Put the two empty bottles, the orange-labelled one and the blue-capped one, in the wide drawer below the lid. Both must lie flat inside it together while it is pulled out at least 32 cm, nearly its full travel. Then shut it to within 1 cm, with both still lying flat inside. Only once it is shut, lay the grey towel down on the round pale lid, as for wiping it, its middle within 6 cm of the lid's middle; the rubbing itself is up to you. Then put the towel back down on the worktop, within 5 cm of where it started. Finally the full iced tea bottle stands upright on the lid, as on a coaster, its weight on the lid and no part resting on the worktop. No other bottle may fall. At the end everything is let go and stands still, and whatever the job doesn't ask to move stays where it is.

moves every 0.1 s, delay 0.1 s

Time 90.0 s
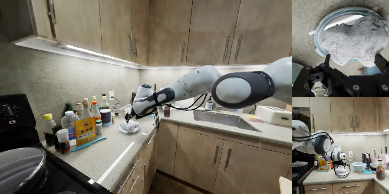C511 R470588437467588535427501431087e573505333

hold
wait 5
R501496500
R501491499
R503482497
R505474494
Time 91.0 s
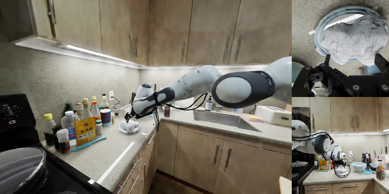C511 R470586437467587536427501431087e573504332

R508469492
R510467491
R510477492
R510489494
R509498495
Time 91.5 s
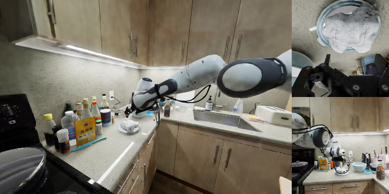C511 R471575435467587537427501431087e575496331

R507503497
R505504498
R504502499
R503500499
R502499499
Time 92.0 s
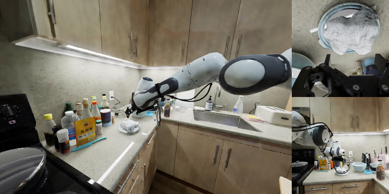C511 R472576435467587536427501431087e575495331

hold
hold
hold
hold
hold
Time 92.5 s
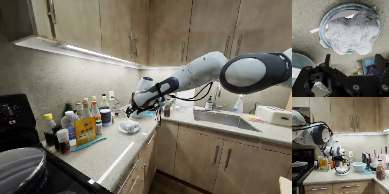C511 R473576434468588535427501431087e575495331

hold
R497503501500499501500
R495506503501499502500
R491514507504498503500
R487521512507497504500
R482529516509495506500
R479532519511495506500
R480529519511495505500
R481524519511495504500
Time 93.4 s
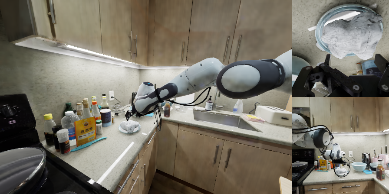C511 R470584436463585538428500430087e574500332

R483519517510495504500
R484515516510496503500
R486513514509496502500
R487510513509496502500
R488509511508497501500
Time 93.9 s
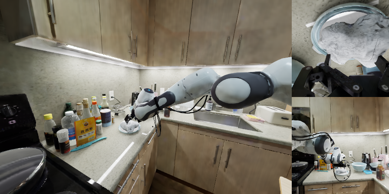C511 R468590438460582540430501429087e573507333

R490509510508497501500
R490510510507497501500
R491511510507497501500
R491508510507497501500
R491506509507497501500
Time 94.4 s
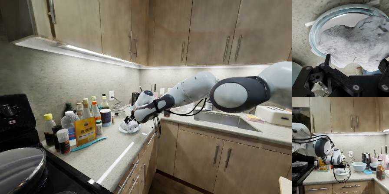C511 R468593438460582541430501428087e573509333

R492503509507497501500
R492502508507497501500
R492502508507497501500
R492502508507497501500
R493502507506498500500
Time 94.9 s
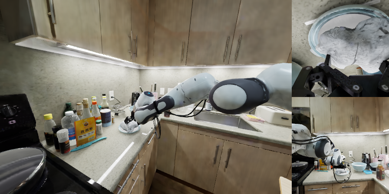C511 R467594439459580543431503427087e572512333

R495501506504499500500
R496499505
R498497503
R500497502
R502498501
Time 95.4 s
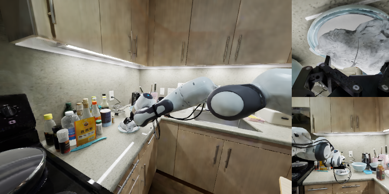C511 R465594441458579545432506427087e572515333

R502500500
R502501499
R502501498
R502501498
R502501498
R502501498
R502501498
R502501498
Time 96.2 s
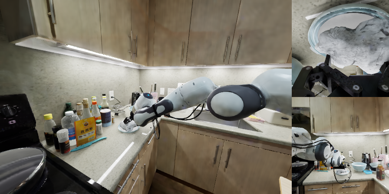C511 R465594441458579545432506427087e572515333

R502501498
R502501499
hold
hold
hold
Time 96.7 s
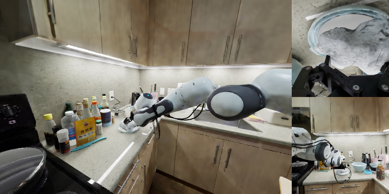C511 R465594440458579545432506427087e572515333

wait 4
R500498499
R500498499
hold
hold
hold
